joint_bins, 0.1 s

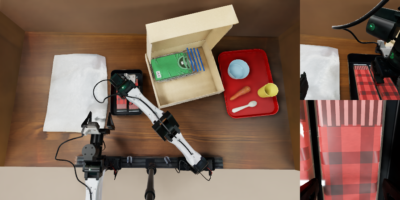R joints 45 151 137 -71 11 41, 387 101 30, 18 -7 -98, 5 -100 8, 70. L joints 2 1 1 -5 2 -6, 243 242 184, 100 -4 -8, -3 -99 12, 95. Camera 154 0 1056, 18 0 -98, 1 -100 0

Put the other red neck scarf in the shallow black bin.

129 125 136 116 128 129 187 128 128 128 128 128 128 255
